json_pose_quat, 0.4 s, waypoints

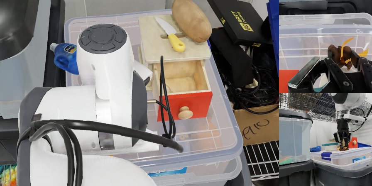R 590 20 275, 10 -1 -99, -5 100 -1, 44. Camera 146 -5 1009, 61 -4 -79, -6 -100 0
{"arm": {"position": [0.590, 0.020, 0.275], "rotation": [0.051, -0.027, 0.998, -0.004], "gripper": 0.044}}

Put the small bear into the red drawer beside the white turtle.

{"arm": {"position": [0.593, 0.021, 0.275], "rotation": [0.049, -0.027, 0.998, -0.001], "gripper": 0.042}}
